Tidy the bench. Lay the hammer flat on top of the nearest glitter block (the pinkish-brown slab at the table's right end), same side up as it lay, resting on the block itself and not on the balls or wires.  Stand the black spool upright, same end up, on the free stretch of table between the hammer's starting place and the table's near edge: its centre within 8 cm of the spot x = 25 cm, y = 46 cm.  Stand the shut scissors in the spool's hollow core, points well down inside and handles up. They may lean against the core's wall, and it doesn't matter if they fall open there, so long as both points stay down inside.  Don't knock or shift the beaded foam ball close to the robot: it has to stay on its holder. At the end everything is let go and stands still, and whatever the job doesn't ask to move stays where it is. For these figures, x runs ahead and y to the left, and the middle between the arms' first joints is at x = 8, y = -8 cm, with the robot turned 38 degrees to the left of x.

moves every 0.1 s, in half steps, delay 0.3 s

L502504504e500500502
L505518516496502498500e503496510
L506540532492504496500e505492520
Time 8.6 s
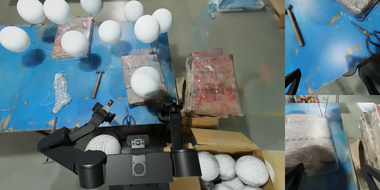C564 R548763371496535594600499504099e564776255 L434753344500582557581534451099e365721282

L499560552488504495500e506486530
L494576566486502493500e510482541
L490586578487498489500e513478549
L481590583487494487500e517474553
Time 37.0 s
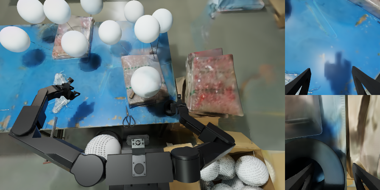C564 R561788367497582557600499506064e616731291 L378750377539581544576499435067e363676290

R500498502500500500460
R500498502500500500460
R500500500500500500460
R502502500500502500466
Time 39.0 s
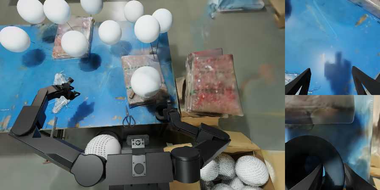C564 R542783354492584554598497520034e611734297 L378750377539581544576499435067e363676290

R435476488506486502490
R413476483504482504490
R427478486504484506490
R435478484506484506490
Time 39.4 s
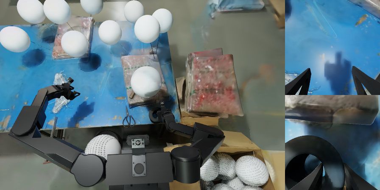C564 R529782351486584553596498528034e604738303 L378750377539581544576499435067e363676290

R435478486506484502490
R417476483504482504490
R429476488504484506490
R436482492504486504490
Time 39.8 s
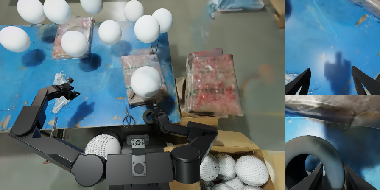C564 R518782347482584551593498537034e596741308 L378750377539581544576499435067e363676290

R438486494504486500490
R420482495506482502490
R432478494506484506490
R440482497504486504490
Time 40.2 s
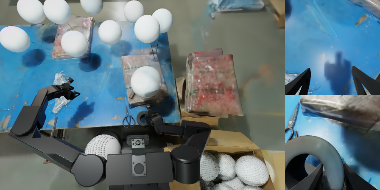C564 R507781344476584549589499545034e589743312 L378750377539581544576499435067e363676290

R438488500504486502490
R416484501504484502490
R434480496504486504490
R440482503504488504490
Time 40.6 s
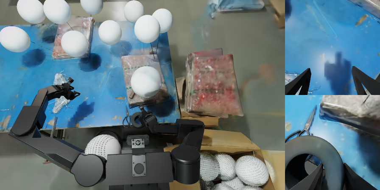C564 R494781343472584546585499553034e580745317 L378750377539581544576499435067e363676290

R439490509504488502490
R419488513504486502490
R436480506504488504490
R439480511504488504490
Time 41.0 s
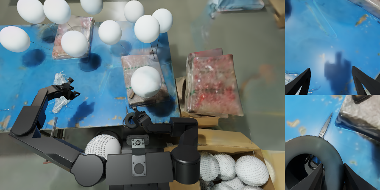C564 R484781343467583544580500559034e572746321 L378750377539581544576499435067e363676290

R439488519504488500490
R422486528504486502490
R439478519504490504490
R447480523504492504490
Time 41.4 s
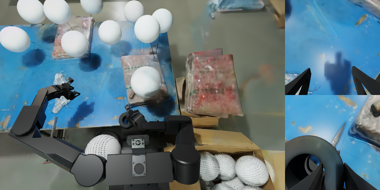C564 R472781344464584541575500566034e563746324 L378750377539581544576499435067e363676290

R442482535504488502490
R423478542504486504490
R442472533506492506490
R448476533504494504490
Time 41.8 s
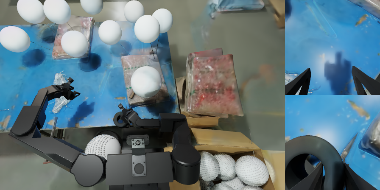C564 R460783347461584536568500573034e553744327 L378750377539581544576499435067e363676290

R444484539504492502490
R427478552506492504490
R446472537504494506490
R452476539502494504490
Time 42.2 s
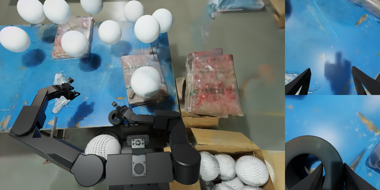C564 R449783352458584534562500578034e546741330 L378750377539581544576499435067e363676290

R449484547502492502490
R436480564504494502490
R453472547504498504490
R457478544504496504490
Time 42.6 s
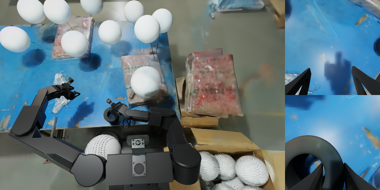C564 R441782357455584531558501582034e538738332 L378750377539581544576499435067e363676290

R458490542502492504490
R457490548502496502490
R461482544504498504490
R470490528e469472508
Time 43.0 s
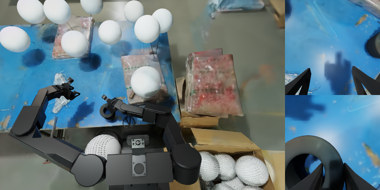C564 R431783365453583529552500585034e529733334 L378750377539581544576499435067e363676290

R481500515e478480505
R489504509
R490498501
R486494497
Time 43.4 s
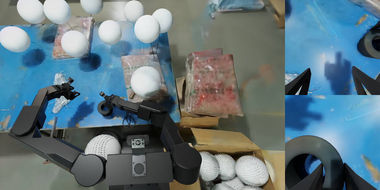C564 R427784371451582529553502585034e523730334 L378750377539581544576499435067e363676290

R482494493
R482502493
R486506491
R489510489
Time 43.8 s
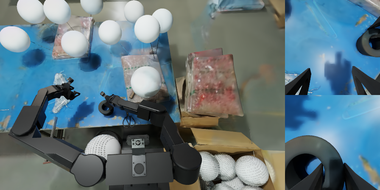C564 R427786372452583530553500585034e522729335 L378750377539581544576499435067e363676290

R493506490
R492504492
R492504492
R492504492
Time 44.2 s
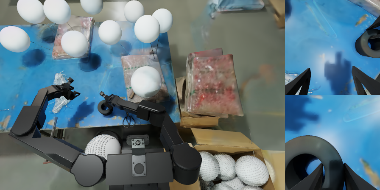C564 R426786373451582530552500585034e521729334 L378750377539581544576499435067e363676290

R494504492
R494504492
R494504492
R494504492
R496504492
R498504494
R498504494
R498504494
R498504494
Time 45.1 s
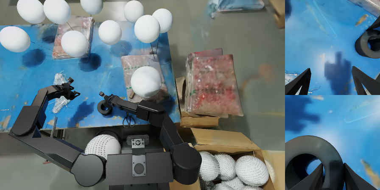C564 R425786373451581530552500585034e521729334 L378750377539581544576499435067e363676290

R498502494
R500504494
R500504496
R500504496
R500504496
R500504496
R502504498
R502504498498498498527
R500504498498498498528
R500502500500500500526
R503494510502502500507
R509492515
R507492514
R505494512
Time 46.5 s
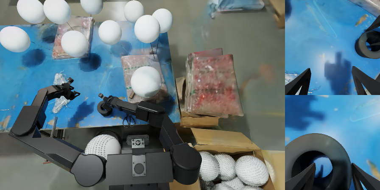C564 R424788370450582528550501587059e520730334 L378750377539581544576499435067e363676290

R512476503
R522458497
R525436491
R528426494
R531408488504498506486
R535396480504498506486
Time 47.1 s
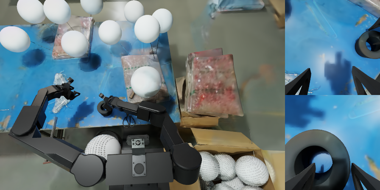C564 R428784368452583528551500586060e525729335 L378750377539581544576499435067e363676290

R523424487504498506492
R504458496504496506500
R498486502
R502492506
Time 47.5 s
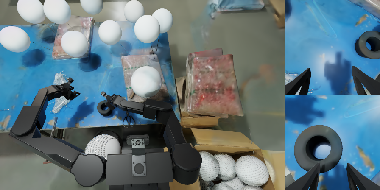C564 R434770365451583529551500586045e532727338 L378750377539581544576499435067e363676290

R502492506
R502492506
R502492506
R502492506
R502496504
R502498504
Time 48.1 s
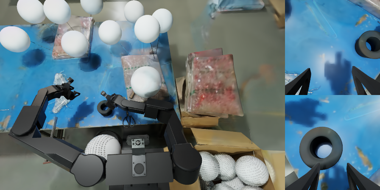C564 R434769365451582528550500586045e534726338 L378750377539581544576499435067e363676290

hold
hold
hold
hold
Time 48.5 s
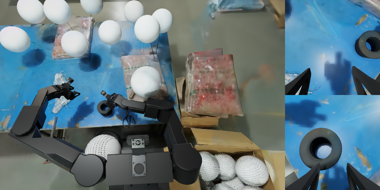C564 R434768365450582529551500586045e534726339 L378750377539581544576499435067e363676290

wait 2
R523502481504490500500
R546504463508478498500
R561508451508474498500
R559514445508472496500
R550512435508468498500
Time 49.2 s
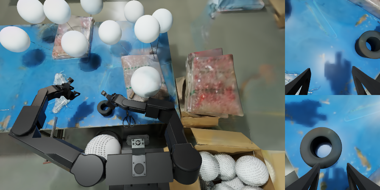C564 R438767364448581528545499589045e539726339 L378750377539581544576499435067e363676290

R548514435508470498500
R556516439508472498500
R558516435508470498500
R556516439508470498500
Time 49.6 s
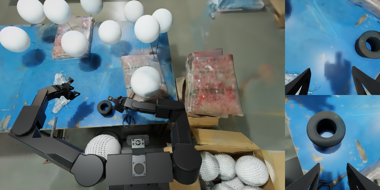C564 R449767356444579523529492595045e554725339 L378750377539581544576499435067e363676290

R554516437508470496500
R556516437508470496500
R554512439506472498500
R557512445508472498500
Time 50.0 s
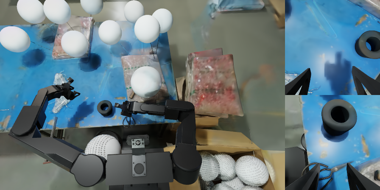C564 R460769347440578518510486598045e567724337 L378750377539581544576499435067e363676290

R557510445510468499500
R549512451508474496500
R549512453510470497500
R549512445510462499500
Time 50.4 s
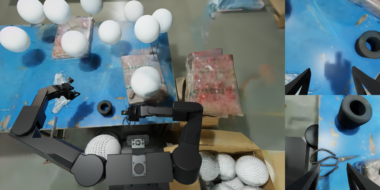C564 R470770337437577510490479597045e577721335 L378750377539581544576499435067e363676290

R555516447512460497500
R551518455512462495500
R536518458512462493500
R528516464514462493500
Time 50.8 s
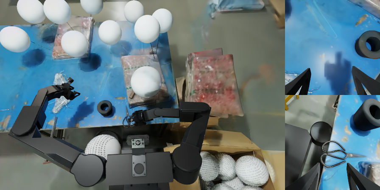C564 R480772329436577502468471590045e585716333 L378750377539581544576499435067e363676290

R522516471515466487500
R517518479517468481500
R505516482521466479500
R493514480519466481500
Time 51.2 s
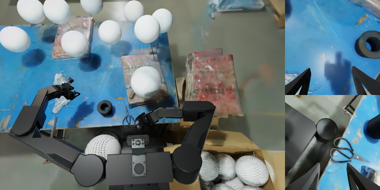C564 R486774324441580494445465576045e587711334 L378750377539581544576499435067e363676290

R483516481519464481500
R485518489519466479500
R478520497519466479500
R474520506521468479500
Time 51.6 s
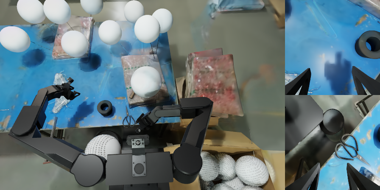C564 R488777323454589495426464557045e580706338 L378750377539581544576499435067e363676290

R471524512521470479500
R467524514521468479500
R465524516521468479500
R465522518523468479500
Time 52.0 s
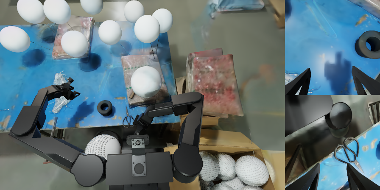C564 R485779324467594500411469534045e566702343 L378750377539581544576499435067e363676290

R465522518523468479500
R467522518521468477500
R469522516519472479500
R471518514519476483500
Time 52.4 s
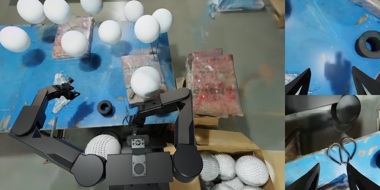C564 R479782327479597509403478510045e549698347 L378750377539581544576499435067e363676290

R479518511515480485500
R488512505509488490500
R488510505508490492500e476514497
R490512507509488490500e476518495
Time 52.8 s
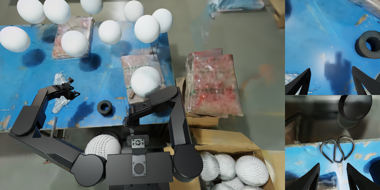C564 R474785330488598517401490491045e536695347 L378750377539581544576499435067e363676290

R478512501506488494500
R471514488504486494500
R477518489506486492500
R484516493504490494500e474520493
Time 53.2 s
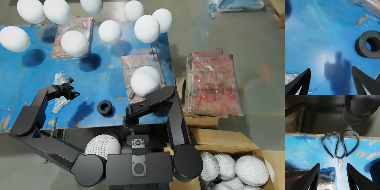C564 R473785334493597523401496485045e531695346 L378750377539581544576499435067e363676290

R496514492500494496500e490520495
R497514486
R493510488
R493510488
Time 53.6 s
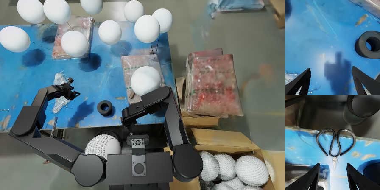C564 R471786334495596526402501478045e526695346 L378750377539581544576499435067e363676290

R493510488
R497508490
R498504496
hold
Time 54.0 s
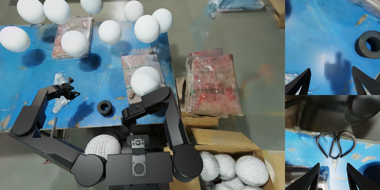C564 R471787333495597525403500478045e526696346 L378750377539581544576499435067e363676290

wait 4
R492524508
R489546513
R493554512
R506536506e496536494
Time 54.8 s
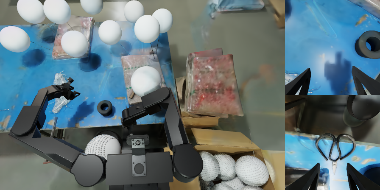C564 R470787333494597525403499478045e526698345 L378750377539581544576499435067e363676290

R506526508e502534494
R500528502
R502526508
R505520512
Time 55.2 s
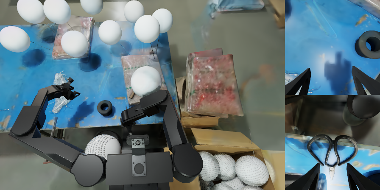C564 R468795335494597525403500477045e524703344 L378750377539581544576499435067e363676290

R510522507e504524496
R508522502e506528494
R506522494
R502514504
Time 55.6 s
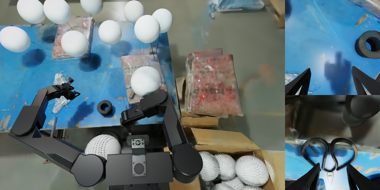C564 R467798338493596526403499478045e524706343 L378750377539581544576499435067e363676290

R503512510
R510512507
R510508501e506512498
R510506501e506512498
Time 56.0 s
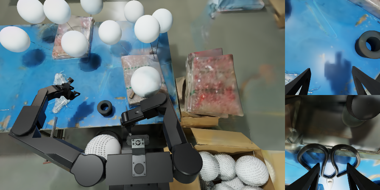C564 R467802338493597525402499478045e524710343 L378750377539581544576499435067e363676290

R508506494
R504502498
R504502498
R506502498
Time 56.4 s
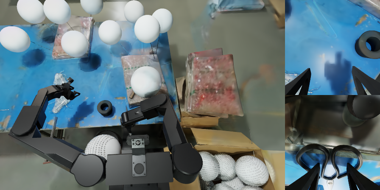C564 R467803338494596526403500477045e524711342 L378750377539581544576499435067e363676290

R504502500
R504502500
R504502498
R504502498
R504502500
R504502500
R504502500
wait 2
R506500498
R510500495
R510500497500502500460
R506500496500502498460
R504500498500500498469
R502500498500500500475
R500500500500500500475
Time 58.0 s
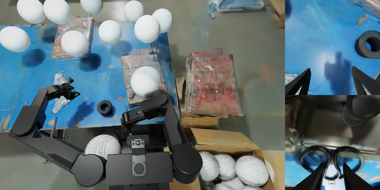C564 R468803337494596525402499479026e526712342 L378750377539581544576499435067e363676290

R502500498500500500475
R500464500
R502430498
R492402502501504512490
R484386507503510524490
R490384503500518532490e573458518
